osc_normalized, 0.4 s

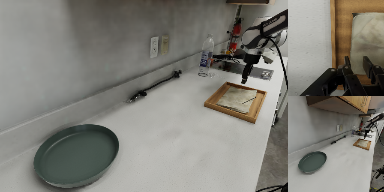R 523 -569 72, 2 -8 -100, -1 100 -8, 28. Camera 383 552 440, 55 -70 -45, -78 -63 3

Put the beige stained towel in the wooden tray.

[-0.001, 0.082, 0.141, 0.000, -0.001, -0.010, 0.36]
